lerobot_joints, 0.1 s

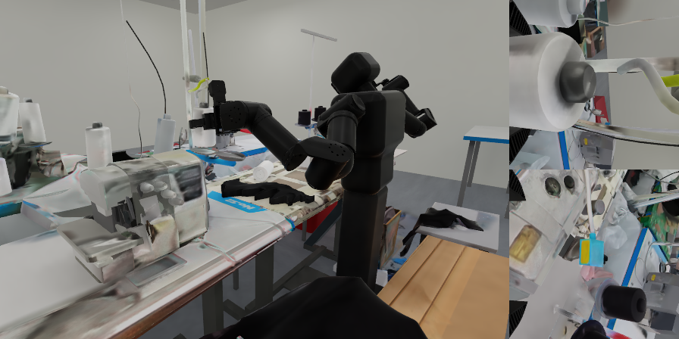R joints 38 -53 -91 -122 -21 65 97, 268 -533 307, 68 42 -60, 53 -85 0, 94. L joints 33 55 66 -124 71 44 -21, 449 459 298, 93 -32 -20, -32 -95 -1, 81. Camera -402 1165 421, 62 -74 -26, -76 -64 0
{"right_j1.pos": 38.0, "right_j2.pos": -53.2, "right_j3.pos": -91.4, "right_j4.pos": -122.2, "right_j5.pos": -20.6, "right_j6.pos": 64.6, "right_j7.pos": 96.9, "right_grip.pos": 100, "left_j1.pos": 32.9, "left_j2.pos": 54.9, "left_j3.pos": 66.3, "left_j4.pos": -124.3, "left_j5.pos": 71.5, "left_j6.pos": 43.9, "left_j7.pos": -20.7, "left_grip.pos": 86}

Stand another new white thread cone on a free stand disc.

{"right_j1.pos": 38.0, "right_j2.pos": -53.2, "right_j3.pos": -91.4, "right_j4.pos": -122.2, "right_j5.pos": -20.6, "right_j6.pos": 64.6, "right_j7.pos": 96.9, "right_grip.pos": 100, "left_j1.pos": 33.5, "left_j2.pos": 53.6, "left_j3.pos": 64.9, "left_j4.pos": -124.5, "left_j5.pos": 69.9, "left_j6.pos": 42.3, "left_j7.pos": -21.5, "left_grip.pos": 42}
